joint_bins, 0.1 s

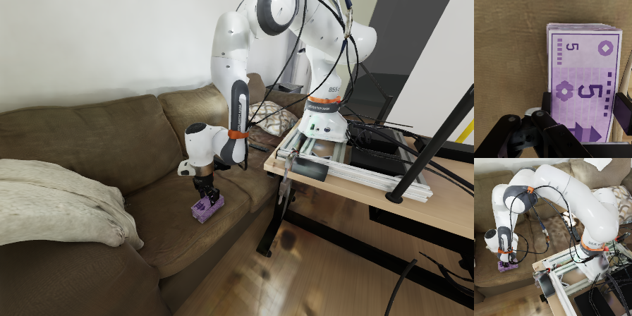R joints 53 62 2 -107 -12 169 -16, 295 465 229, 0 -1 -100, -99 13 0, 62. Camera -76 812 779, 44 -70 -56, -85 -53 0

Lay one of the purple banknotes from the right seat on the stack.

128 126 128 125 129 131 129 255
